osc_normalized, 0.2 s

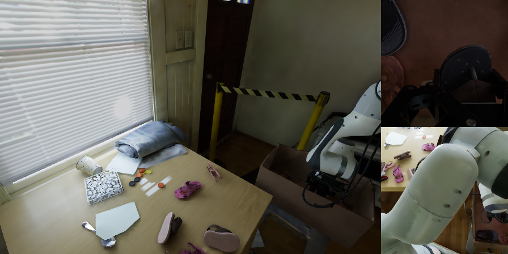R 393 -256 -56, -1 0 -100, 98 22 -1, 65. Camera 176 702 754, 73 -45 -52, -51 -86 3

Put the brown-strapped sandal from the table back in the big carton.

[0.003, -0.009, -0.064, 0.000, 0.000, 0.000, 0.44]
